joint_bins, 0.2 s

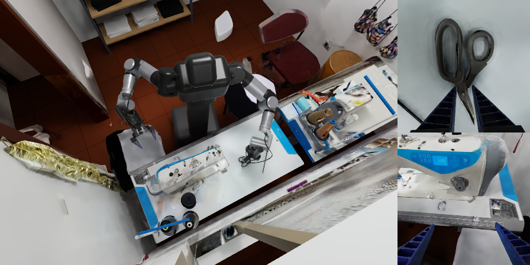R joints 54 -46 -43 -125 -111 47 -145, 238 -415 210, 75 32 -58, 37 -93 -3, 103. L joints -50 52 -50 -73 67 74 122, 419 284 17, 4 -7 -100, -87 -49 0, 29. Camera 743 -173 1588, -35 7 -93, 20 98 0

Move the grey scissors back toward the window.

128 128 128 128 128 128 128 255 128 128 128 128 128 128 128 125
